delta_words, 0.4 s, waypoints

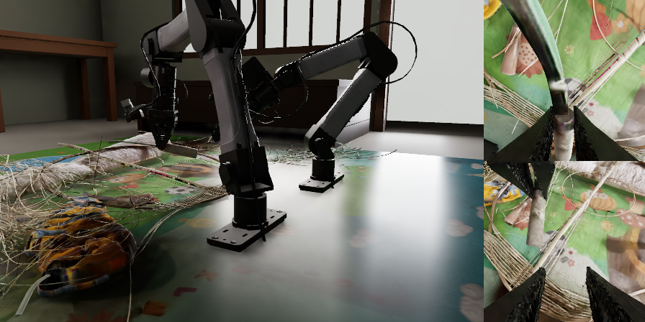R -69 136 1049, -76 64 -7, -8 1 100, 46. L -206 150 991, -8 100 -3, -6 3 100, 21. Camera 277, 0 19 98, 100 0 0

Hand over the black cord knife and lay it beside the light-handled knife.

R right 101 up 5 away 94 tipnear 5 cw 26 tipright 16 open 1 L left 25 down 26 near 31 cw 28 tipright 5 close 21
